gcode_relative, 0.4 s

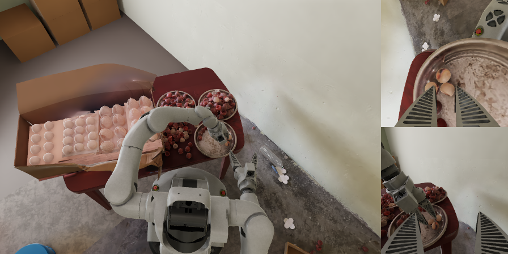R 360 -268 202, 94 -2 -35, -3 -100 0, 119. L 524 -194 37, 13 -38 -91, -40 82 -40, 38. Camera -152 -1 1328, 50 1 -87, 7 -100 2

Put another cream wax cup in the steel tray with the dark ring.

T2 G91 G1 X-4.6 Y16.4 Z31.8 A2.6 B1.1 C3.3 S36.4
